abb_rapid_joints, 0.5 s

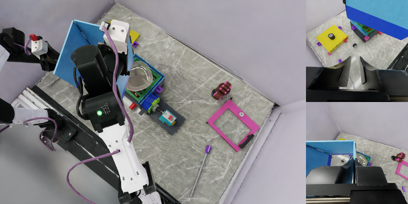R joints 55 125 155 -54 30 15, 379 96 403, 86 37 -35, 38 -93 -5, 5. L joints 46 82 67 -76 66 92, 265 376 208, 64 -65 -41, -72 -70 -1, 30. Camera 201 -149 883, 20 15 -97, 58 -81 0
T_ROB_R: MoveAbsJ [54.6,124.8,154.9,-54.0,29.7,14.9], vmax, fine, tool0;
T_ROB_R: g_MoveTo 5.0;
T_ROB_L: MoveAbsJ [46.2,81.6,66.5,-76.0,66.1,92.4], vmax, fine, tool0;
T_ROB_L: g_MoveTo 29.9;

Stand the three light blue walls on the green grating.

T_ROB_R: MoveAbsJ [50.4,127.9,155.5,-60.7,41.0,24.1], vmax, fine, tool0;
T_ROB_R: g_MoveTo 0.0;
T_ROB_L: MoveAbsJ [41.6,83.2,53.2,-62.9,70.5,94.3], vmax, fine, tool0;
T_ROB_L: g_MoveTo 30.2;
